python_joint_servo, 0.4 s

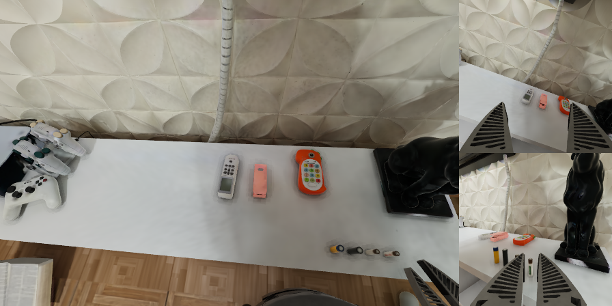R joints -20 -59 -112 -91 31 56 -46, 429 -111 62, 87 49 -11, 49 -87 -1, 26. L joints 123 -18 -13 -166 -19 29 -12, 342 276 228, 92 2 -39, 14 -94 30, 119. Camera 408 233 565, 47 11 -87, 9 -99 -8
right.servo_j([-0.353, -1.033, -1.959, -1.594, 0.534, 0.985, -0.795])
right.gripper.move(0.026)
left.servo_j([2.139, -0.306, -0.218, -2.890, -0.329, 0.511, -0.212])
left.gripper.move(0.119)

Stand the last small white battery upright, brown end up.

right.servo_j([-0.382, -1.128, -1.922, -1.715, 0.496, 0.930, -0.787])
right.gripper.move(0.027)
